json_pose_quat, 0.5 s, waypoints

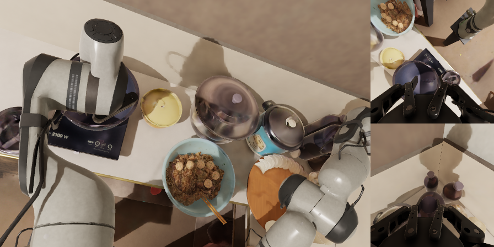R 681 -815 401, 44 -36 -83, -63 -78 0, 45. L 429 291 430, 0 0 -100, -73 68 0, 64. Camera 76 227 1175, 44 -26 -86, 13 -93 34
{"right": {"position": [0.681, -0.815, 0.401], "rotation": [0.100, 0.901, -0.317, 0.278], "gripper": 0.045}, "left": {"position": [0.429, 0.291, 0.430], "rotation": [0.002, -0.399, 0.917, -0.001], "gripper": 0.064}}

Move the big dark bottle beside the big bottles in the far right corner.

{"right": {"position": [0.674, -0.821, 0.344], "rotation": [0.109, 0.889, -0.344, 0.280], "gripper": 0.006}}
